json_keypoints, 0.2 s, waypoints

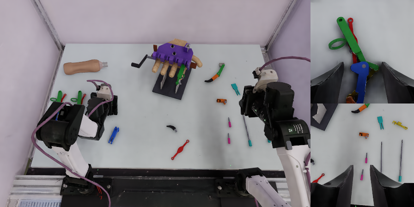R 242 -283 268, 83 7 -55, 9 -100 0, 27. L 388 266 22, 93 -7 -37, -10 -99 -7, 65. Camera -174 18 958, 51 2 -86, 2 -100 -1
{"right": {"points": [142.1, -291.5, 333.8, 240.0, -259.3, 268.1, 244.1, -306.5, 268.1]}, "left": {"points": [276.6, 274.1, 66.2, 383.5, 223.9, 18.6, 392.1, 308.2, 24.9]}}

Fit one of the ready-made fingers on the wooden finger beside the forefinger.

{"right": {"points": [141.9, -291.5, 333.8, 239.7, -258.9, 267.9, 243.9, -306.9, 267.9]}, "left": {"points": [276.8, 271.4, 67.4, 384.2, 219.9, 21.9, 393.0, 305.4, 27.4]}}
